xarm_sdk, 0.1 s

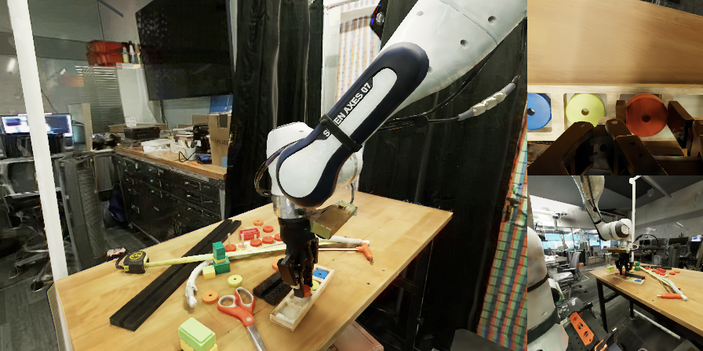R 446 68 43, -14 -2 -99, -18 98 0, 35. Camera 133 473 423, 70 -66 -25, -69 -72 -3
arm.set_servo_cartesian([445.9, 68.5, 42.5, 179.8, -7.9, -169.7])
arm.set_gripper_position(368)

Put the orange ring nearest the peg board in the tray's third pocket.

arm.set_servo_cartesian([450.6, 67.5, 43.2, 179.8, -7.9, -169.3])
arm.set_gripper_position(1)
